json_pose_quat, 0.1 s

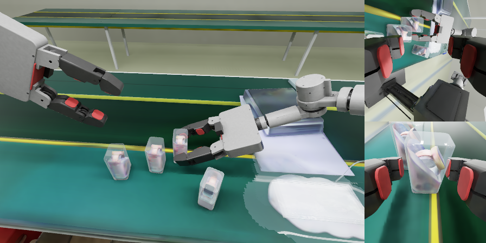R 569 11 69, 8 88 -46, 100 -6 5, 106. L 528 211 302, 0 -82 -57, 1 -57 82, 106. Base. Head 0 42. Camera 134 2 595, 74 0 -67, 0 -100 -1
{"right": {"position": [0.569, 0.011, 0.069], "rotation": [0.339, -0.613, -0.597, -0.391], "gripper": 0.106}, "left": {"position": [0.528, 0.211, 0.302], "rotation": [0.466, 0.885, 0.006, -0.002], "gripper": 0.106}, "base": [0.000, 0.000, 0.000], "head": [0.000, 0.734]}

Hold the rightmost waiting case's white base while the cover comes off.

{"right": {"position": [0.575, 0.003, 0.065], "rotation": [0.398, -0.576, -0.558, -0.446]}, "base": [0.000, 0.000, -0.001], "head": [0.000, 0.732]}
